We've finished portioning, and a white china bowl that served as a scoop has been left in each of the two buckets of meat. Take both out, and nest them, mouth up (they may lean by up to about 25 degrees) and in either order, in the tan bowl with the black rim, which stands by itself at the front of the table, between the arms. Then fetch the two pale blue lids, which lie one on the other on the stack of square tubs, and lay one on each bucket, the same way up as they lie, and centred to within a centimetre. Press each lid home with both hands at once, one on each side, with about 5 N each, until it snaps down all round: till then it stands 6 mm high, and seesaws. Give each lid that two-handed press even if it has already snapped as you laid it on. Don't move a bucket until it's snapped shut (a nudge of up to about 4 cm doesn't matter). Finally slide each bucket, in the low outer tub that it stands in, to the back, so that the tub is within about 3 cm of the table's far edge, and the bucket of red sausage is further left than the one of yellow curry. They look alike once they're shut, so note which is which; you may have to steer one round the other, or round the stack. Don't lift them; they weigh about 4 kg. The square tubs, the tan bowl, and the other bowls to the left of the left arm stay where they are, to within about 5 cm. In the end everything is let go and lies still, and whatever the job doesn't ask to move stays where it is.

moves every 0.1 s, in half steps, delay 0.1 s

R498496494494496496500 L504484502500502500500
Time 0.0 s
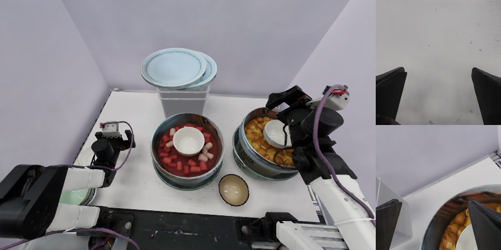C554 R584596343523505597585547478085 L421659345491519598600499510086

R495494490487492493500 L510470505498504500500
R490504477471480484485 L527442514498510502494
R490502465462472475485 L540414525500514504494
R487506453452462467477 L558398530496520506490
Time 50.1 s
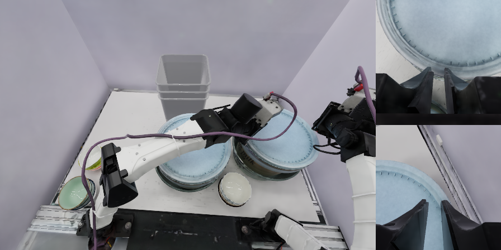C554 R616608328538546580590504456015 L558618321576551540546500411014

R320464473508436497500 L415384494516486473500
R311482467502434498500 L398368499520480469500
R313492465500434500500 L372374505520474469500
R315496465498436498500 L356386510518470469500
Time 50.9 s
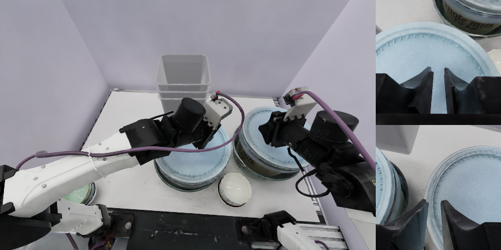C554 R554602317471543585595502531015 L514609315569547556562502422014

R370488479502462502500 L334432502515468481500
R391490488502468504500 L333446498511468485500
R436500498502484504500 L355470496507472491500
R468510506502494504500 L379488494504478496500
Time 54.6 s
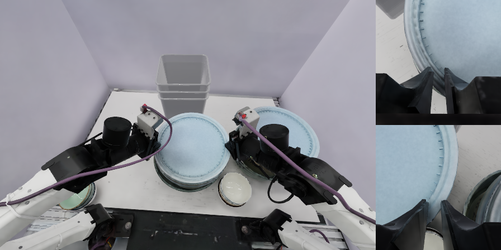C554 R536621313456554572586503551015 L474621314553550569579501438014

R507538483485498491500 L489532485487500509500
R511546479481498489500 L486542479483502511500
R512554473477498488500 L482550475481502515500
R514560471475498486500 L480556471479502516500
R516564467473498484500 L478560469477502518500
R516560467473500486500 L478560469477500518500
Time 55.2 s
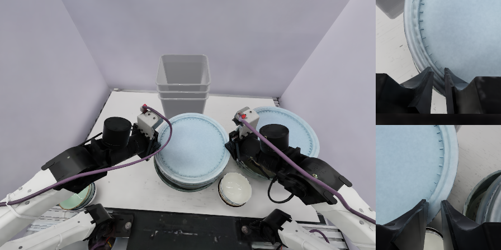C554 R536621313455554571586503551015 L474621314553550568578501438014

R516560467475500486500 L478560469477500518500
R516560469475500486500 L478560469477500518500
R516560469475500486500 L478560469477500518500
R516560469475500486500 L478558469477500518500
R516560469475500486500 L478558469477500518500
R516558469475500486500 L480552471479500516500
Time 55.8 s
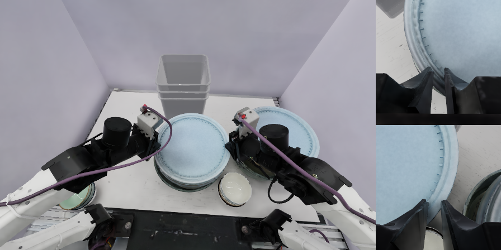C554 R536622313455554571586503552015 L474621314553550568578501438014

R516556471475500486500 L480546473481500515500
R512542477481500489500 L482542475483500513500
R513540479481500489500 L482542477483500513500
R505520490494500496500 L491520489492500505500
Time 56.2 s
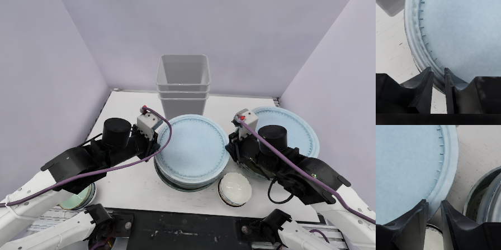C554 R536623312456556570586503551015 L474621313553551568578501438014

R500500500506502504500 L500500500504498496500
R500474500508502505500 L502470498508500493500
R502452500508502505500 L500440498509500491500
R500418500513500509500 L498404500513498489500
R500384500519500513500 L500366502521498482500
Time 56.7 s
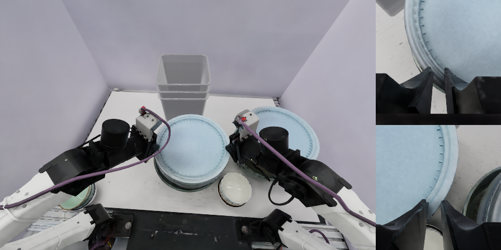C554 R537623311456557570586503551015 L473621312553552567578501438014

R496380502527500516500 L490366501525488480516
R492388503531498520500 L474384494525478480516
R497428488525492516521 L453422481517468485531
R500452474521486515521 L440442476511460489520
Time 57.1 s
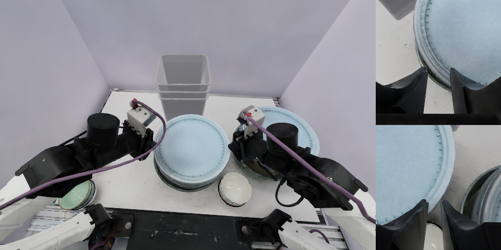C554 R537616310455554571586503551020 L470611309551548571581501441035

R503472464519482513533 L430448479509454491534
R505492458515478509519 L426450479507450491521
R507488457515478507531 L412450474505442492529
R507478457517476509519 L400450469506434494515
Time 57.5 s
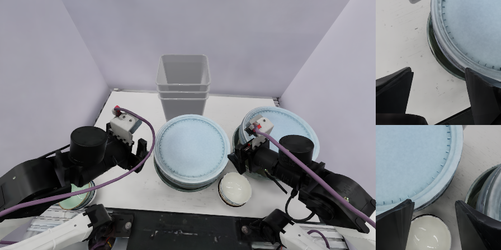C554 R540619302448551568581504558058 L460611302536551578590502457073

R500492450517474509526 L400458469506436494512
R496510442517472509514 L404466473506438494500
R484540445515470507511 L421470486509448491500
R475556452515470507500 L441468494511458491500
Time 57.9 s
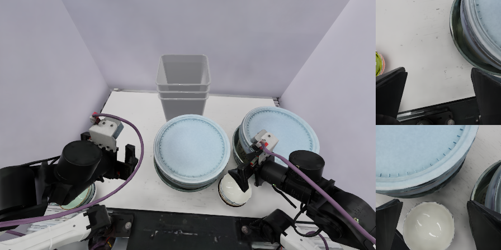C554 R541626293441551563575505566084 L448612296515556582598505479084

R468550476515470507500 L464464505513472487500
R462532497517470509500 L479458510515480485500
R458498529523472512500 L491454513517486485500
R457480547525472516500 L495452514519488485500
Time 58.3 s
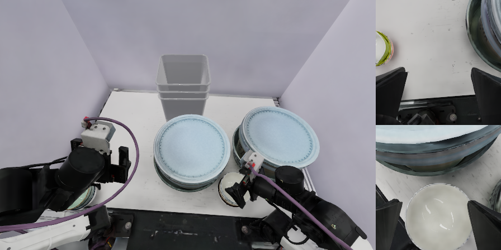C554 R539643286435557551566508575084 L444613294508557582599506486084

R459464551527476516500 L497452516519490485500
R463456549527478514500 L499450516519492485500
R466446536529482514500 L501456514515494485500
R474442530529486514500 L505468512511496489500
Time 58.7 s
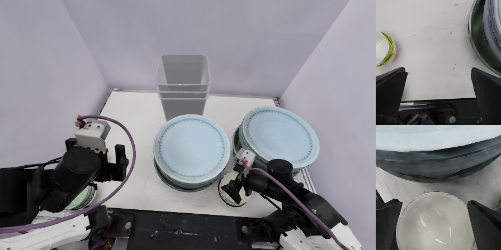C554 R536646290431556545560509580084 L443609295507553585599503490084

R480444527527492514500 L507484508508498493500
R484448525525494512500 L506494504
R484450525525496510500 L504500502
R486450523523496510500 L504502500
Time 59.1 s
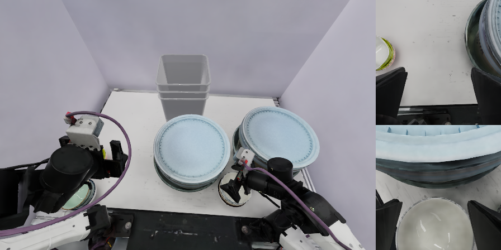C554 R535645291429553545558508581084 L443607296507549587600501492084

R488454523521496509500 L502504500
R489460517517498509500 L502504498
R493466515515498507500 L502504498
R495472510510500505500 L500504498
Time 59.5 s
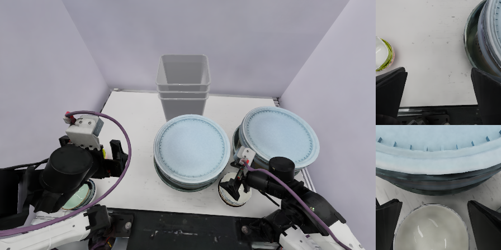C554 R534642293426548547556505583084 L443606296507549587600500491084

R498478506506500504500 L500504498
R500484504 L500504498
R500490502 L500504498
L500504498
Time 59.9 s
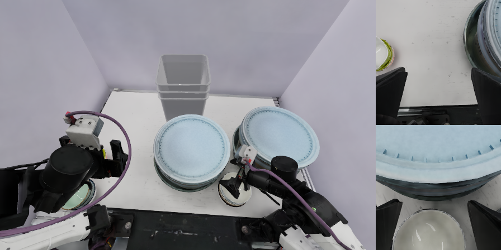C554 R534639294425545549556503583084 L443606296508549587600500491084

L500504498
R502502498 L500504498
L500504498
L500504498
R502504498 L500504498
R502504498 L500504498
R502504498 L500504500
R500504498
R500504498
R500504498
R500504498
R489506509500496498500
R479508521500492500500
R474502524502492502500
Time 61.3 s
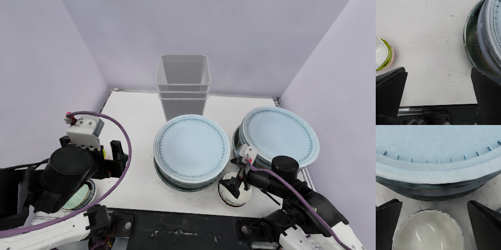C554 R533639294426547548556504583084 L444607296508549587600500491084

R472490526508492505500
R469470520517492509500
R467456518519490513500
R461450519521490515500
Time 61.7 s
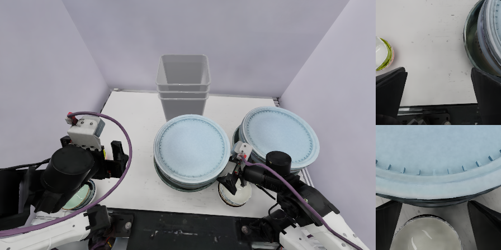C554 R531640296424547546553504584084 L444607296508550586600501490084

R456440525523490518500
R454430529525492518500
R452420531527492520500
R442408534530490524500
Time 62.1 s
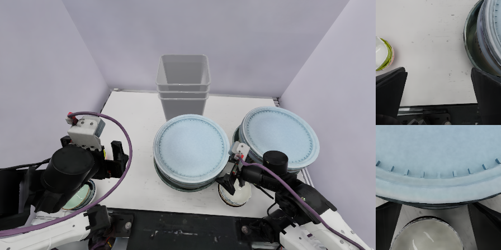C554 R530641296425548545553504585085 L444607296508550586600501490084

R433398539534490528500
R421394544534490530500
R413388548536490532500
R407384553538490531500
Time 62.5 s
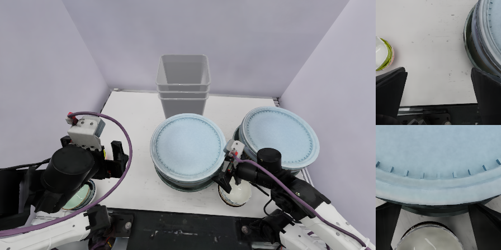C554 R526641298425550543553506585085 L444607296508550586600501490084

R405380553538490533500
R402374555541492535500
R398370557541492537500
R392368560541492539500
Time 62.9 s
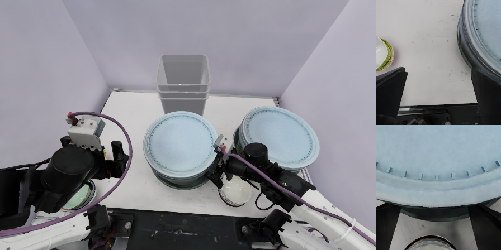C554 R519641301426552542552506585085 L444607296508550586600501490084

R386368562539492541500
R382368562539492541500
R380366563541494543500
R380366563541494543500
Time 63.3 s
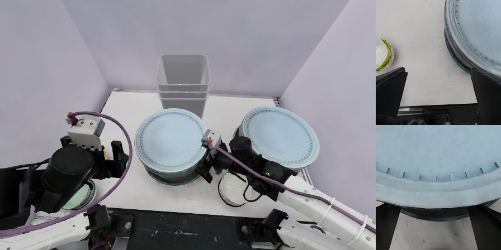C554 R510641306425553541551506586085 L444607296508550586600501490084

R380366563539494545500
R380368561539494545500
R380368559539494545500
R388372554539494545500
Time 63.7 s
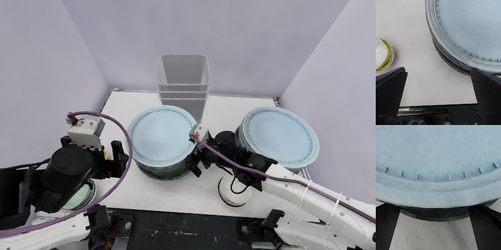C554 R500641311425552540550505586086 L444607296508550586600501490084

R395376549537494546500
R411384542537496544500
R420390536535496544500
R430390531533496542500
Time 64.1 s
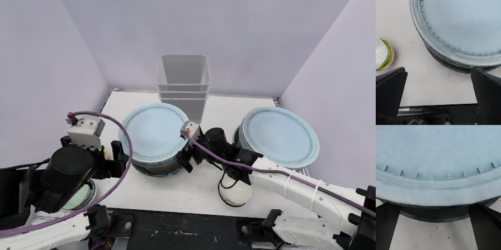C554 R494641314424550541550504587086 L444607296508550586600501490084

R438390528533496540500
R442390526531496540500
R444390524531496538500
R444390524531496538500
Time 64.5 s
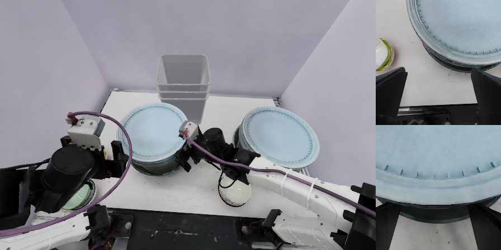C554 R493641315423549542550504587086 L444607296508550586600501490084

R444390524531496538500
R444390524531496538500
R444390524531496538500
R442388526531496538500
R442386526531496538500
R436384531531496536500
R432382535531496536500
R425382541529496536500
R421382544529496536500
R413382546531496536500
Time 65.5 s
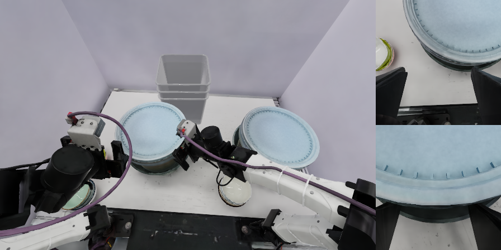C554 R490641316423550541549505587086 L444607296508550586600501490084

R407380547531496536500
R399380549531496538500
R393380550531496538500
R385380550531496540500
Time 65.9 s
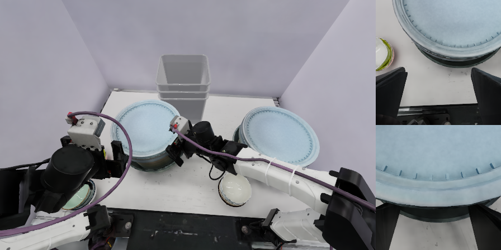C554 R484641320424551540549505587086 L444607296508550586600501490084

R381380550531496540500
R379382549531496540500
R379382547531496540500
R387382542531498542500
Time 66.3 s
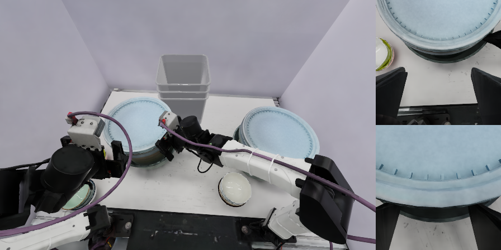C554 R475641325424551540548504588086 L444607296508550586600501490084

R394382537529496542500
R406384533529496540500
R412388528529496540500
R421394524529496540500
